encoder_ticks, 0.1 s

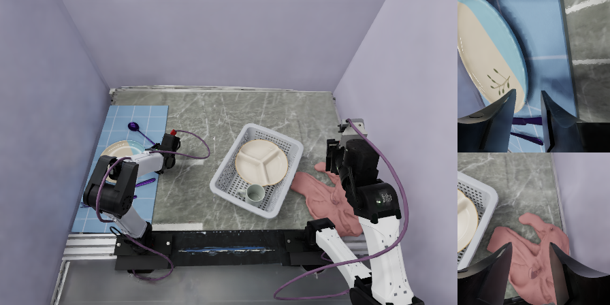R joints 10 39 67 -58 22 -4, 194 -336 317, 85 -23 -47, -13 -96 25, 45. L joints -17 94 43 -15 -37 17, 314 326 40, 49 48 -73, -25 -72 -65, 30. Camera -175 24 970, 50 -3 -86, -2 -100 2
2158,2497,2810,1390,2296,2003,45,1852,3122,2543,1880,1625,2243,30

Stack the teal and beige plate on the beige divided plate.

2158,2497,2810,1390,2296,2003,46,1853,3149,2533,1914,1617,2227,31
